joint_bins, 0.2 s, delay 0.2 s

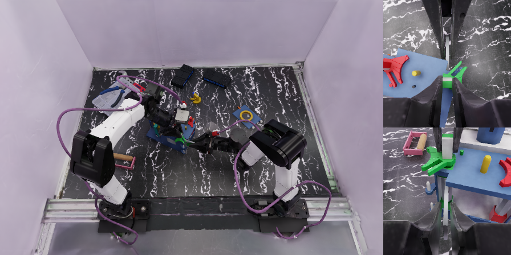R joints 39 112 27 85 -39 -1, 248 37 92, 20 98 -1, 98 -20 1, 11. L joints -22 93 74 -58 50 74, 258 82 156, -17 -77 -62, -98 21 0, 11. Camera -178 29 962, 50 1 -87, -1 -100 -1

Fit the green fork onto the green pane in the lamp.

128 128 128 128 128 128 31 128 128 128 128 128 128 0
